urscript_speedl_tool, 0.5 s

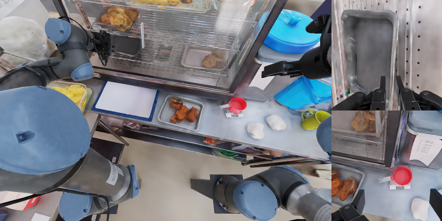R 366 352 301, 1 88 47, 100 -1 0, 87. L -288 511 613, 20 75 63, -17 66 -73, 15. Camera 767, 0 90 43, 100 0 0

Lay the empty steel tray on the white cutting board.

speedl(in_tool([0.000, 0.000, 0.000, 0.00, 0.00, 0.00]), a=5) # right
rq_move(0) # right
speedl(in_tool([-0.012, 0.008, 0.009, -0.01, 0.02, 0.09]), a=5) # left
rq_move(208) # left
